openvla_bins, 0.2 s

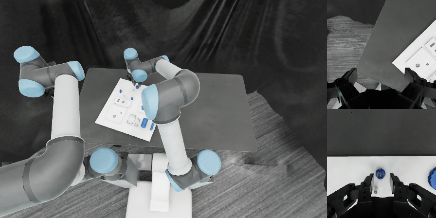R -187 -175 1223, -1 47 89, 94 30 -14, 30. L -528 -76 918, -1 46 89, 91 -36 20, 85. Camera 1056, 1 -46 -89

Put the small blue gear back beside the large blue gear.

128 128 128 128 128 128 91 128 128 128 128 128 128 254
